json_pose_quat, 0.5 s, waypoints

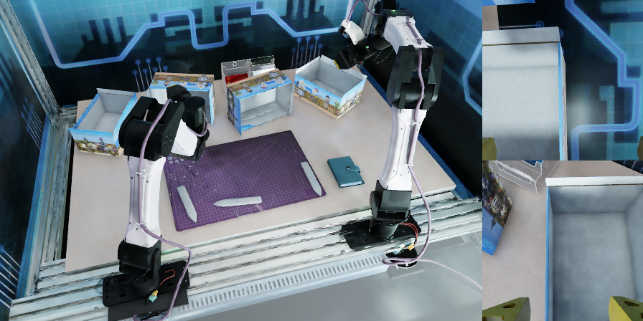R 500 -382 203, 57 34 -74, 51 -86 0, 43. L 499 165 146, 96 29 -6, 7 -3 100, 79. Camera -438 176 856, 67 -16 -73, -24 -97 -1
{"right": {"position": [0.500, -0.382, 0.203], "rotation": [0.096, -0.901, -0.247, -0.344], "gripper": 0.043}, "left": {"position": [0.499, 0.165, 0.146], "rotation": [0.394, 0.449, 0.572, 0.562], "gripper": 0.079}}

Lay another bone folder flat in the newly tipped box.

{"right": {"gripper": 0.044}, "left": {"position": [0.430, 0.163, 0.131], "rotation": [0.337, 0.657, 0.489, 0.464], "gripper": 0.071}}
